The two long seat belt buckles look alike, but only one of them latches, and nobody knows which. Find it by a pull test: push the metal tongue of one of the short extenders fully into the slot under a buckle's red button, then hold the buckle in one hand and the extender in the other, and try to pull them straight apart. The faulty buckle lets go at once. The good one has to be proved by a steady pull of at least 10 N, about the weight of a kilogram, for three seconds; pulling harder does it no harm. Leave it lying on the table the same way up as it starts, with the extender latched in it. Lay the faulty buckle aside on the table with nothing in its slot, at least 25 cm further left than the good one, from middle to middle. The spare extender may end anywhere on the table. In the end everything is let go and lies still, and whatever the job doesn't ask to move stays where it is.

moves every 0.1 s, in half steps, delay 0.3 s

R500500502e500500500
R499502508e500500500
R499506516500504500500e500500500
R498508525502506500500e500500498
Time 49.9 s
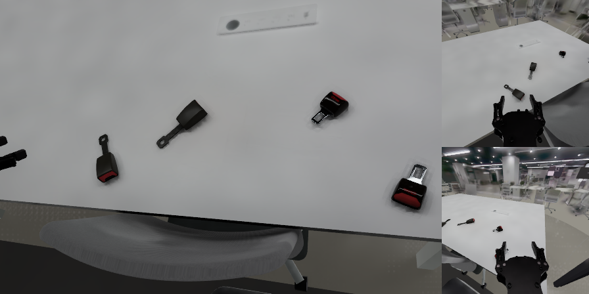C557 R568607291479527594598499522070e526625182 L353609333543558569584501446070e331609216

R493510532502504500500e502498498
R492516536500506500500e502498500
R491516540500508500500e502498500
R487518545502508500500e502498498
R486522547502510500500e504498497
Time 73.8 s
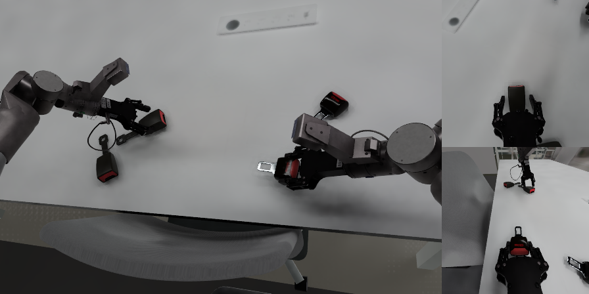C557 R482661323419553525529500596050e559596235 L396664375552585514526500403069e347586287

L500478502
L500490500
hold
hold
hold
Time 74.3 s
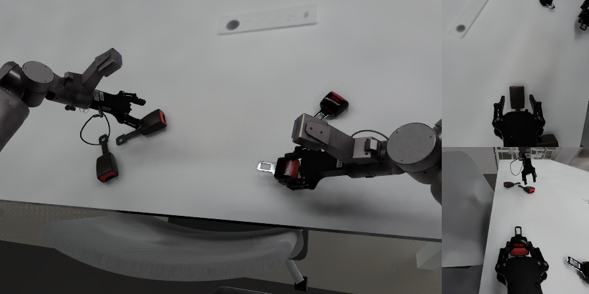C557 R482661323419553525529500596050e559596235 L396657375551585514525500403069e345582287

hold
L500498500500502500500e502498502
L498498500502508502500e502496502
L496498501509516505500e500494502
L494498499514522508500e498492502
L491496495514530510500e498490500
L488496492516536511500e498488502
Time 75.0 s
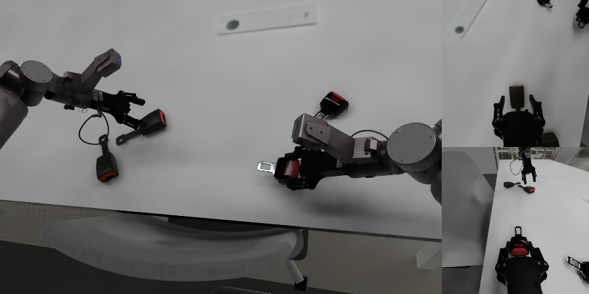C557 R482661323419553525529500596050e559596235 L396657375551585513520503402069e345581287

L484498489516540511500e498486502
L479502481515546514500e496486503
L472504476515550518500e496484503
L465504472513552518500e494482501
L459506464509554519500e494482501
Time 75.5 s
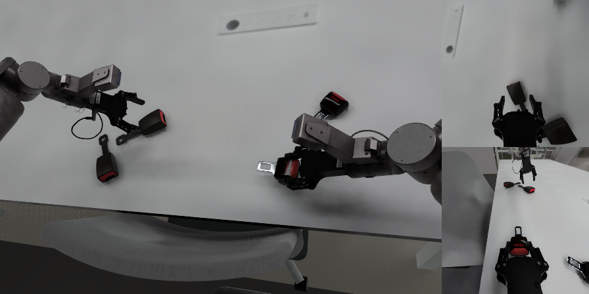C557 R482661323419553525529500596050e559596235 L393656372546588508484518403069e345578287

L451508464508552521500e496484501
L445508461506552521500e494484499
L442506459501552520500e496484499
L438504460499550520500e498484500
L435502464497544519500e498486500
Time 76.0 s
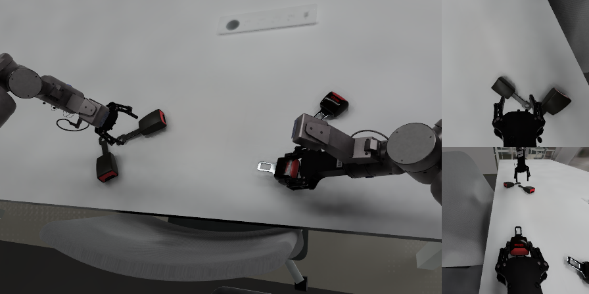C557 R482661323419553525529500596050e559596235 L383658364533594499441520422069e344574288

L438500468497540517500e498488500
L445498473496534515500e498488500
L454498478496528513500e498490500
L463498484496520511500e500494500
L478498490497512507500e500498500
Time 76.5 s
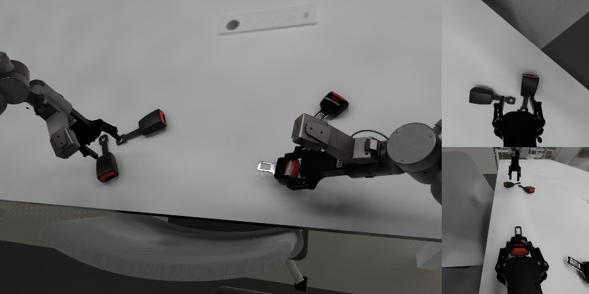C557 R482661323419553525529500596050e559596235 L368659354514598487412507453069e343571288

L489498498e500498500
hold
hold
hold
hold
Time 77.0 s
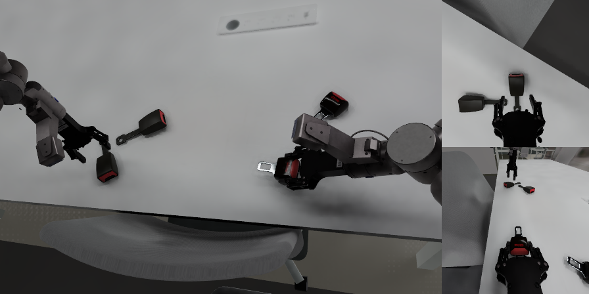C557 R482661323419553525529500596050e559596235 L362659351506598484407500464069e343570287

L501510496
L504522489
L507528483
L506520487e500488500
L506520489e500486502
L500522488
L504522487
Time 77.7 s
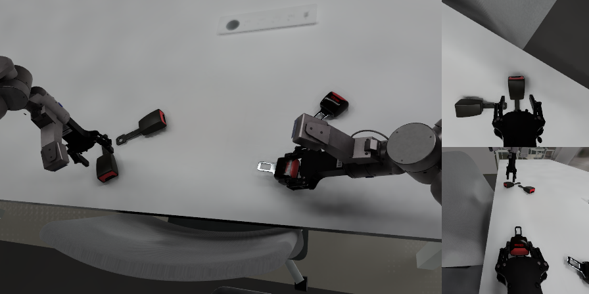C557 R482661323419553525529500596050e559596235 L363662349507598484407500464069e342570287

L504524485
L504524485
L504520487
L503512491e500492502
L501506496500500500460e502490502
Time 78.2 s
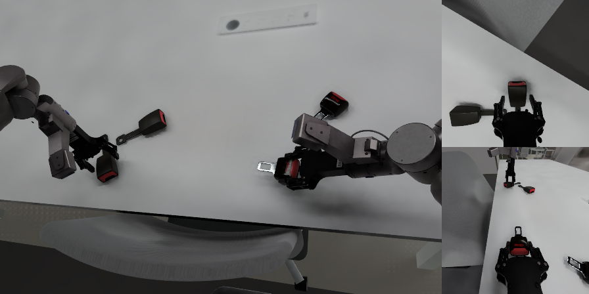C557 R482661323419553525529500596050e559596235 L364668346506599484406500465069e342570287

L498500498500500500460
L502500500500500500471
L502500500500500500479
L502500500500500500479
L502500500500500500479
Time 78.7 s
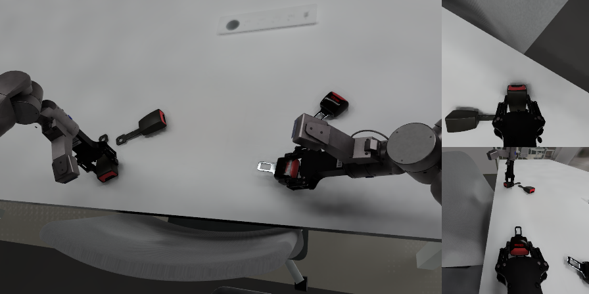C557 R482661323419553525529500596050e559596235 L364670345506598484407500464049e341569287

L500488500
L500476500
L498468502
L500468502
L500468502
L500472502
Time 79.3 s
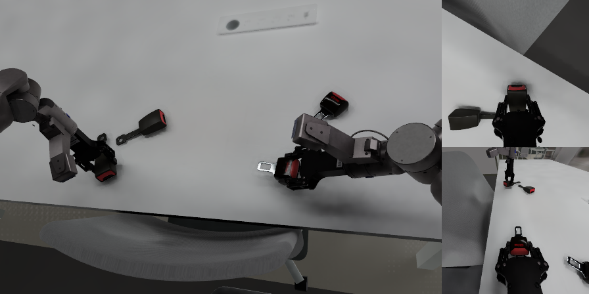C557 R482661323419553525529500596050e559596235 L364667345506598483407500464049e341568286

L498474502e500472500
L498472502e502468502
L497468505
L499466504
L500468502
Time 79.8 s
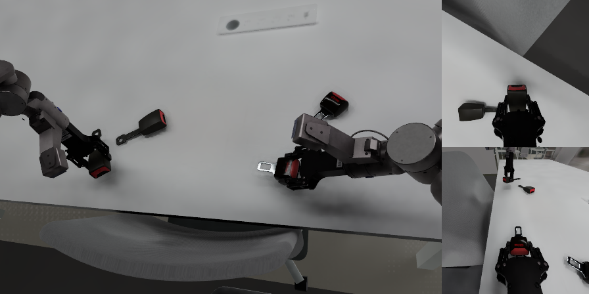C557 R482661323419553525529500596050e559596235 L364659345507598483407500464049e339563285

L498472502
L500484502e504480501
L500494500e505484503
hold
hold
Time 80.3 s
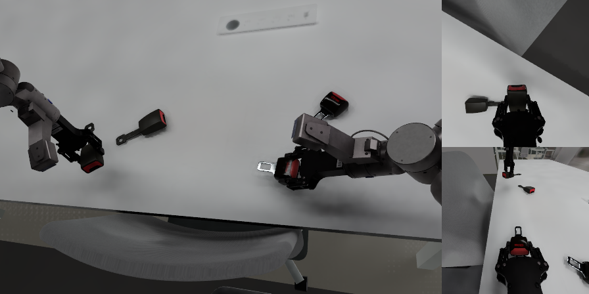C557 R482661323419553525529500596050e559596235 L364653345507598484407500464049e339559285

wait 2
L503500504e502500502
L514502508502498500490e505502505
L526506512502494502490e507504507
L541510515504492501490e512508510
L554514517506490499490e515510514
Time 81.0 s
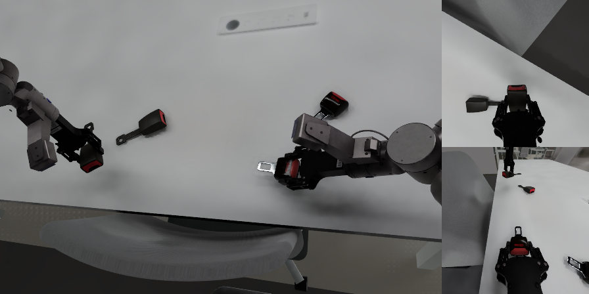C557 R482661323419553525529500596050e559596235 L365653346506599484407500464049e340557285

L564516519506488499490e519512515
L574516520506486499490e523514518
L586518518506482499490e526516520
L592520515506480499490e528520520
L599520509504480497490e530522521
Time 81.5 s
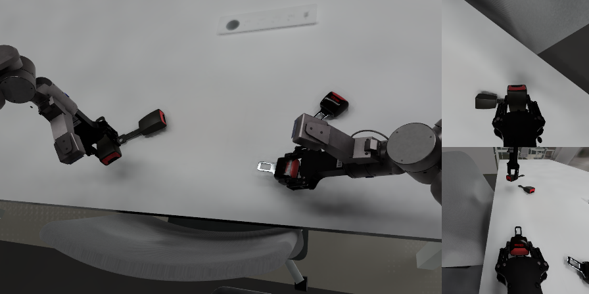C557 R482661323419553525529500596050e559596235 L378656351507599491412502453049e344560288

L604520502504480497490e532524521
L605518498504478497490e532526519
L608518490501476496490e533528517
L607516484501476496490e533530517
L605514476499476496490e535530514
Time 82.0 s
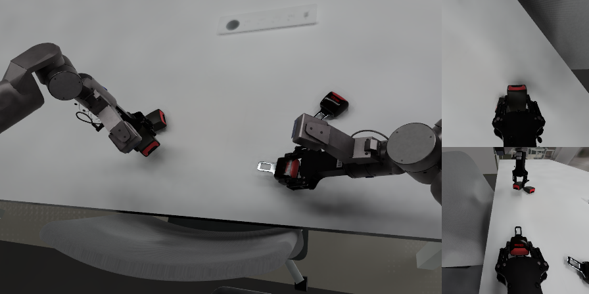C557 R482661323419553525529500596050e559596235 L400660355509600497422505437049e350564293

L602512470497474494490e535532512
L597510465495474495490e534532510
L591510460495476495490e534532508
L586506455493478495490e532530507
L577504454493478497490e531530505
